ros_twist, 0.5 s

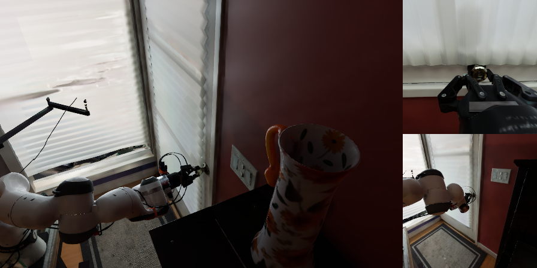R 799 204 151, 97 23 1, -1 0 100, 50. Camera 551 -798 1178, 20 77 -60, 97 -25 1

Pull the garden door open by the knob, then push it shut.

twist: {linear: {x: 0.000, y: 0.000, z: 0.000}, angular: {x: 0.07, y: 0.02, z: 0.00}}
gripper: {position: 0.009}
